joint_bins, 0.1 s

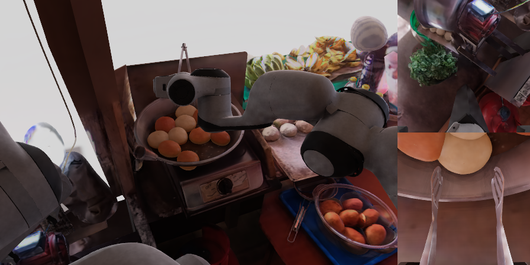R joints 44 46 -14 -70 -62 145 -43, 737 131 311, 86 -16 -49, 18 98 -1, 60. L joints 32 -59 15 -153 13 95 35, 154 512 408, 0 -1 -100, 75 -66 0, 78. Camera -242 279 983, 72 -15 -67, -20 -98 0

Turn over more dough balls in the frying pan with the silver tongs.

128 128 128 128 128 128 128 193 128 128 128 128 128 128 128 255
